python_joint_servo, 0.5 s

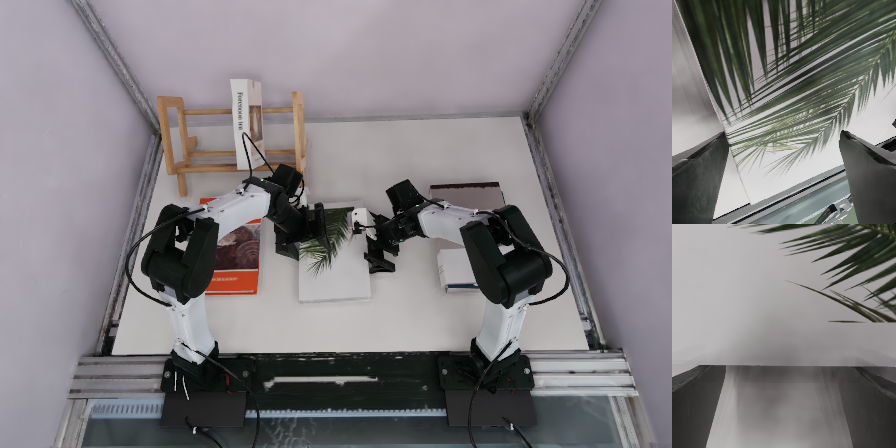R joints 25 107 58 -20 -42 -56, 290 -68 24, -5 72 -69, 100 2 -4, 81. L joints -26 112 74 -42 22 -31, 292 78 45, 0 -42 -91, 6 -91 42, 81. Camera -139 -19 965, 48 3 -88, 0 -100 -4
right.servo_j([0.444, 1.862, 1.007, -0.347, -0.734, -0.985])
right.gripper.move(0.081)
left.servo_j([-0.450, 1.952, 1.289, -0.725, 0.383, -0.538])
left.gripper.move(0.081)

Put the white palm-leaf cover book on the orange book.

right.servo_j([0.505, 1.792, 1.178, -0.516, -0.720, -0.921])
left.servo_j([-0.410, 1.871, 1.417, -0.931, 0.408, -0.491])
